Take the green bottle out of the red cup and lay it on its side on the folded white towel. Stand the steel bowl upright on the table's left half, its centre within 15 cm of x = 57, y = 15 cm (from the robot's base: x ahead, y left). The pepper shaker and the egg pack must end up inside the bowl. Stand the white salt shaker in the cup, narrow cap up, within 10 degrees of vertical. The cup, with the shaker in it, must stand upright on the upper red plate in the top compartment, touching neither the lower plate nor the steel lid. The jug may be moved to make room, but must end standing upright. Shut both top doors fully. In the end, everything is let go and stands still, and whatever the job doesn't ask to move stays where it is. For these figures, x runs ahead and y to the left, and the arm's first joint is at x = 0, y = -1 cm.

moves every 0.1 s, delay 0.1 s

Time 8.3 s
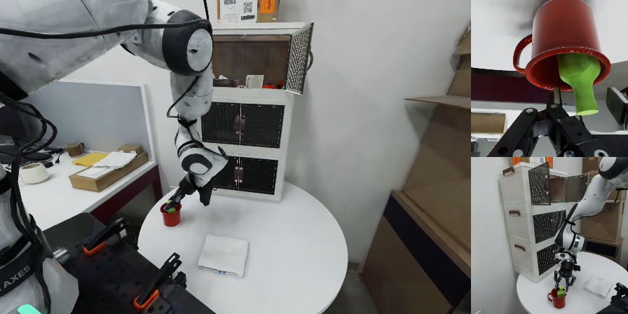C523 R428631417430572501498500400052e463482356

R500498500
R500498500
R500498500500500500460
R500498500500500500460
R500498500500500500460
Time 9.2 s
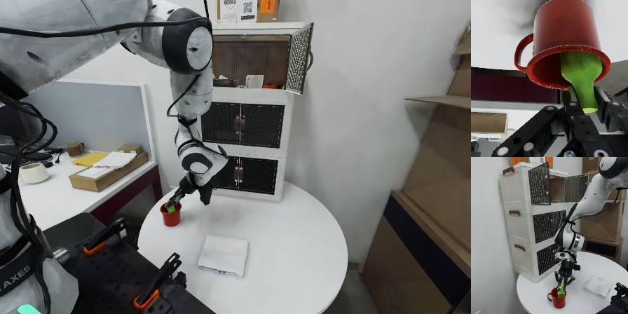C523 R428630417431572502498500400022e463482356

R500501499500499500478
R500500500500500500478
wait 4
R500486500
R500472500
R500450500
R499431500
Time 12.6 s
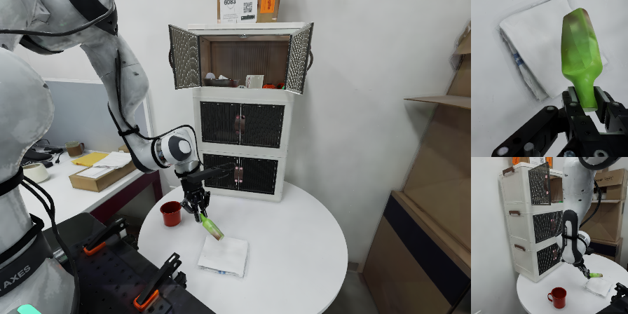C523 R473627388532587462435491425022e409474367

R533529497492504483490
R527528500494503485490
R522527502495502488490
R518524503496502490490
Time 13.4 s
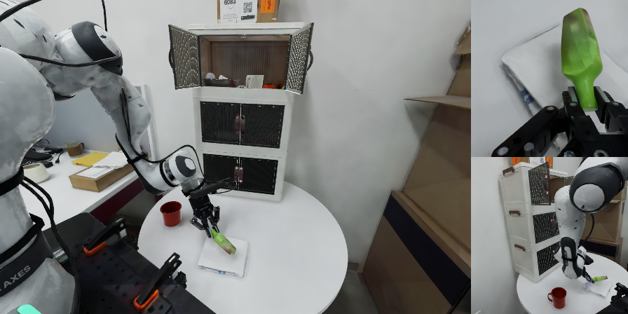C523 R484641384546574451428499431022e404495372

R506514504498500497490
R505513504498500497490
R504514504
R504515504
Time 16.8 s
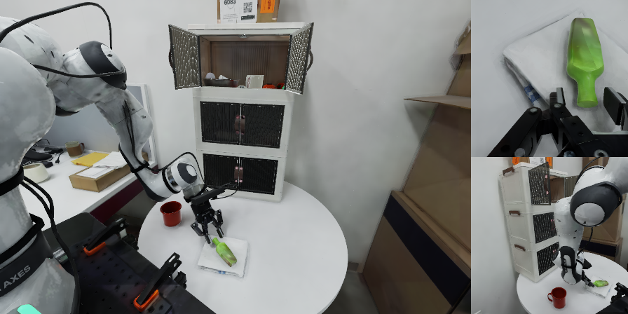C523 R485647385548572450428500431047e405504373

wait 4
R494490508
R487480515
R480463523505503501500
R476449527510506502500
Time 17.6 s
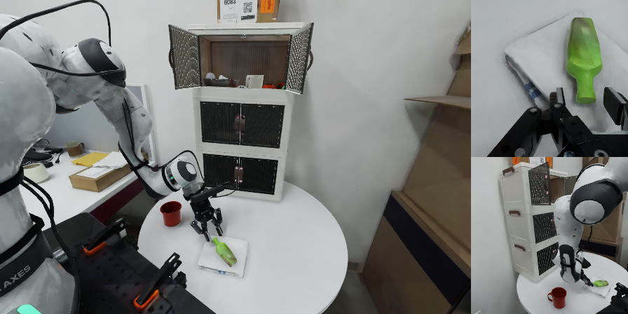C523 R483644388547573450427500431047e404499372

R480444523515510503500
R486443516519513503500
R491447510522514504500
R494452507524515503500
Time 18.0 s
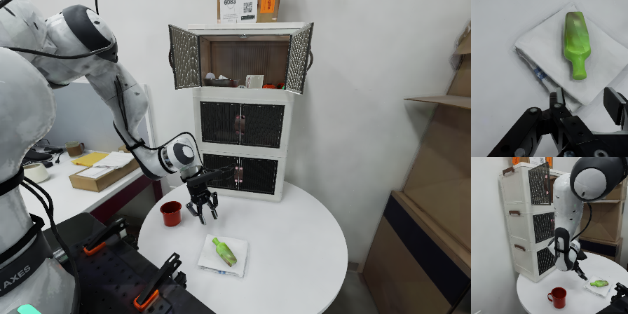C523 R478629396539582458420507440047e404484369

R494455506525515504500
R494456508525516504500e520439474
R494456509525516504500
R494456511525517505500
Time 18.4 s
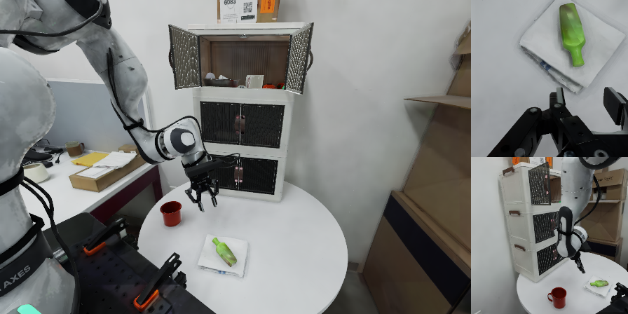C523 R477618399531591472413515452047e408469364

R492456512526517505500
R491455513526517506500
R492454513525517506500
R492453514525518506500
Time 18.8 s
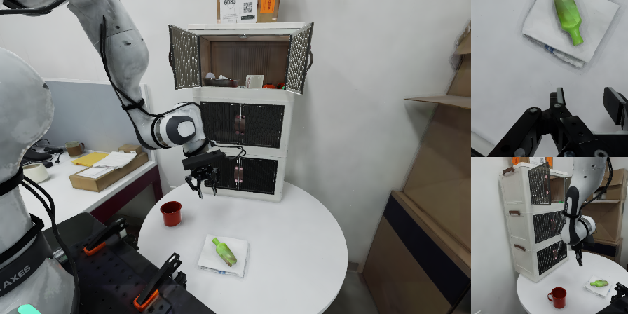C523 R476604403522597492406519473047e415453354

R495451516524518507500
R496449516523518507500
R498447517522519508500
R500446518521519508500
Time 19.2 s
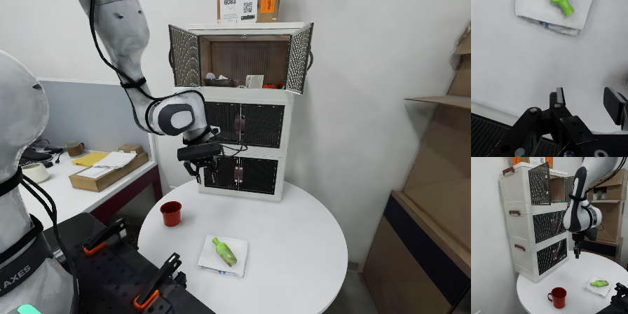C523 R475593408515598509402516492047e422443344

R502445520520519509500
R503444521519519509500
R505444522517519510500
R506444522516519511500
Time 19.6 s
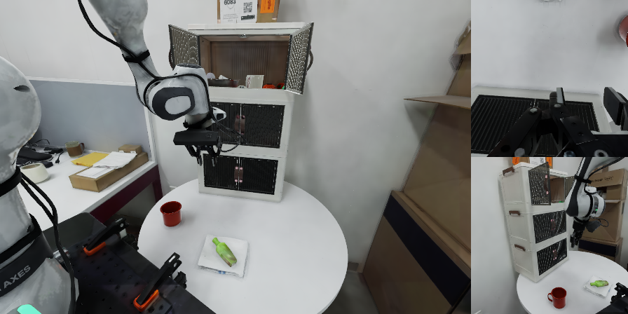C523 R475574415509595529402504517047e427434330

R506444524513520514500
R506444526511520516500
R509442531509521518488
R512442533508521519488
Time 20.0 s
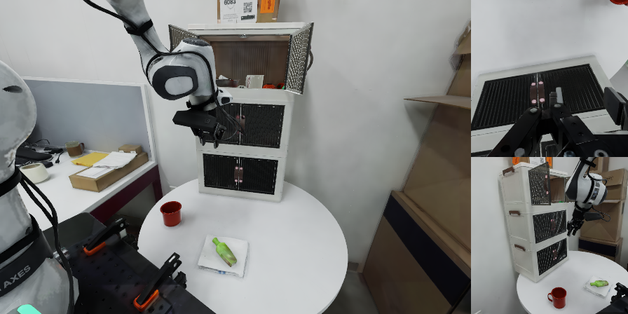C523 R477557422502592540407487535045e428430320

R514443534507522520491
R516444534507522520500
R516445535506521520500
R516446535506521520500
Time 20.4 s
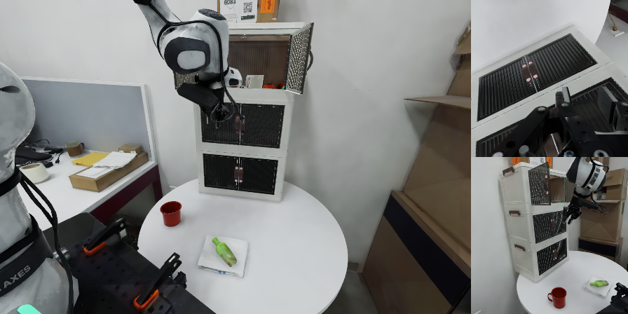C523 R480541429495588547418469549035e428428314

R516446536506521520500
R516446537505521520500
R516447537505521521500
R516447538505521521500
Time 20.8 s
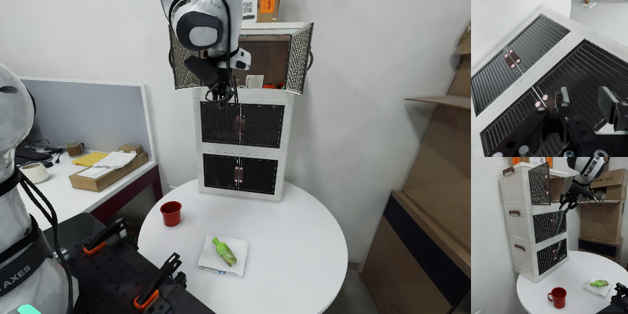C523 R484523438489582556437451560036e429427312

R515448542505521521493
R514449547505521521493
R512456554504520519494
R510463560503518518500
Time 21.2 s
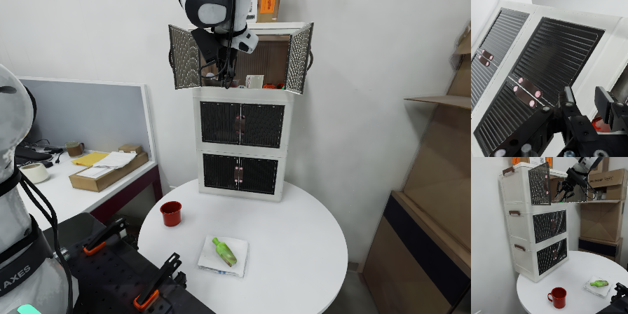C523 R487501449485573566464433565029e430428313

R508479554501514513500
R505493545500509509500
R503502536499506506500
R502506529498505505500
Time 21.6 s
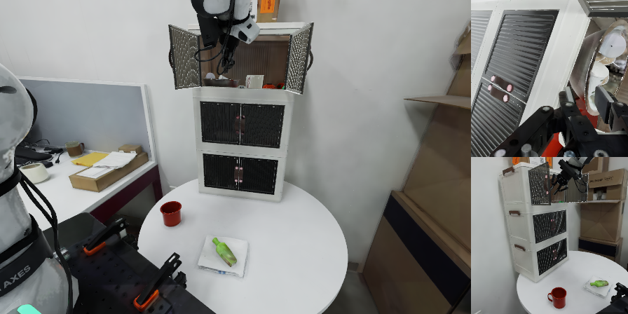C523 R488493459485569570477428566028e430429318

R501505525498504504500
R500504523498503504500e506509519
R499503522498503504500e506508518
R501505520498503504500
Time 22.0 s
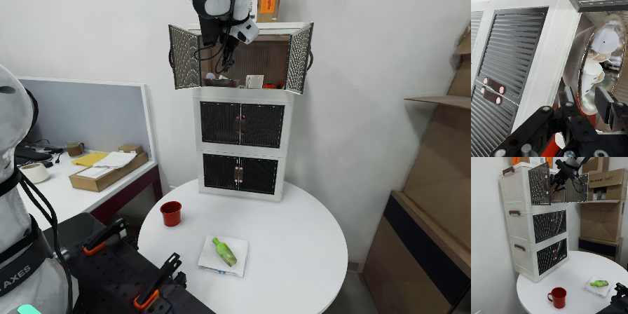C523 R487492463484568571481427566028e431430321

R504508516498503503500
R505510514497502502500
R504511512497502501500
R504511512497502501500
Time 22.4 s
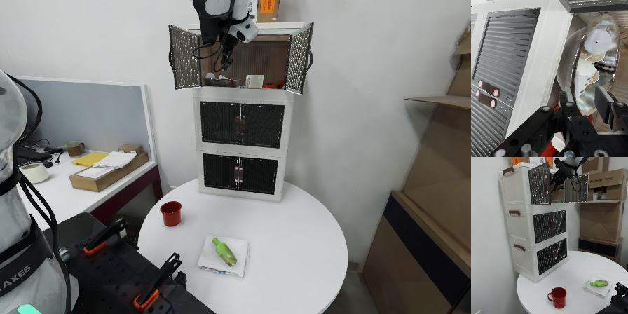C523 R488491464484568572483427566028e431431322

R503511511497502501500
R504511511497502501500
R503510510
R503508507
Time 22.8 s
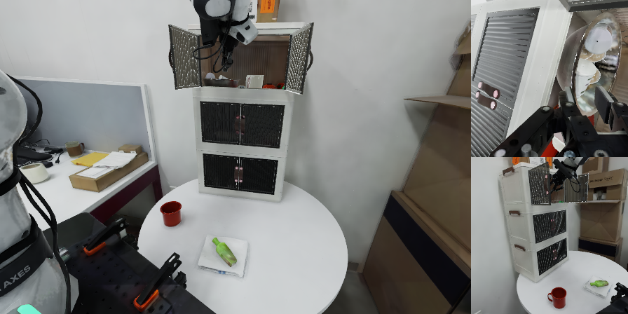C523 R488492466484569571484427567028e432431323

R502504504
hold
R500498498
R499497497
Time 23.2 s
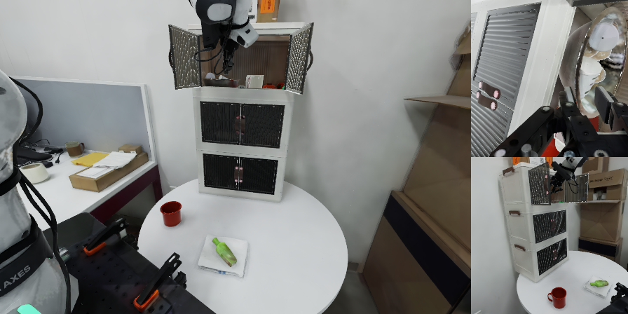C523 R489494468485570570485428568028e432432326

R499498497
R498499497
R498499497
R498499497
R498499497
R498499497
R499500497
R499501497
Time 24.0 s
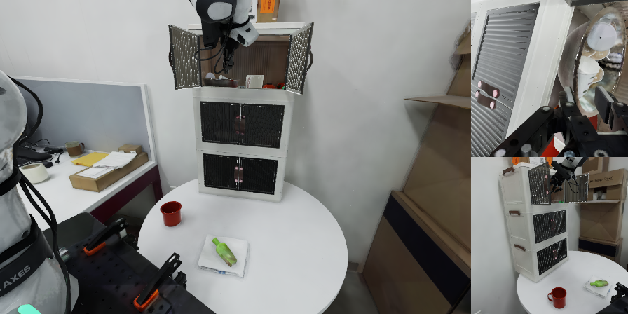C523 R489493468485570570485428568028e432432326

R499501497
R499502498
R499501498
hold
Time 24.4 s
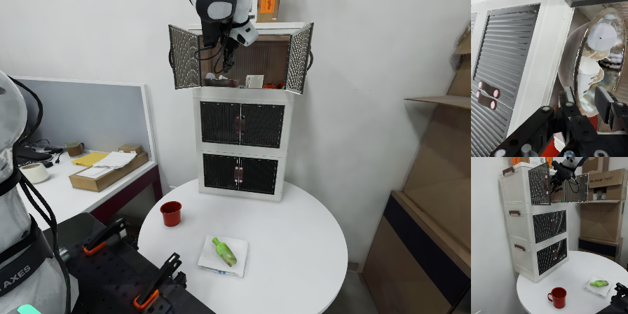C523 R489494468485570570485428568028e432432325

hold
hold
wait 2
R492503505501503506500
R485506508501506512500
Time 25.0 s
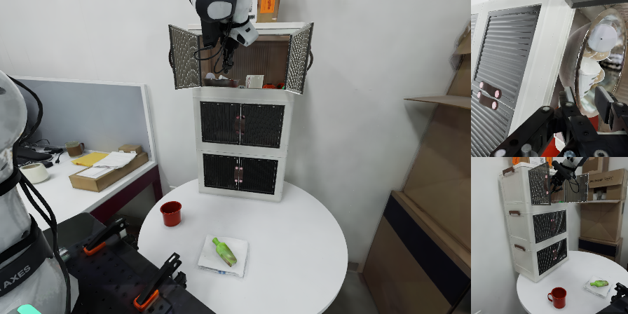C523 R488494467484570570485428568028e432432325

R476508513501510519500
R471510517501512523500
R474512521501511521500
R478514523501510517500
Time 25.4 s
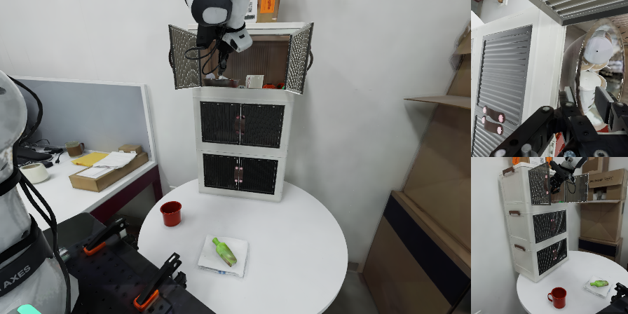C523 R481496469478567571505428569028e432432326

R486516525502507511500
R492516526502506507500
R498512523502505504500
R501510524502504502500
